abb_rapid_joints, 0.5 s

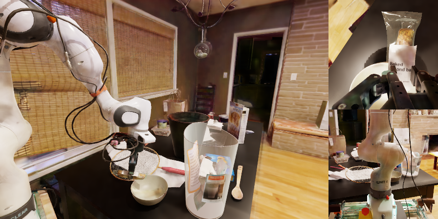R joints -28 3 19 -146 -4 136 36, 390 -62 106, -22 1 -98, 64 76 -13, 25. Camera 39 -619 553, 69 69 -22, 70 -71 0
MoveAbsJ [-27.6,2.9,18.6,-146.1,-4.1,136.5,36.3], vmax, fine, tool0;
g_MoveTo 24.5;

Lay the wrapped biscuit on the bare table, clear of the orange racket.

MoveAbsJ [-21.6,-7.9,27.4,-168.2,8.3,160.6,63.8], vmax, fine, tool0;
g_MoveTo 0.0;
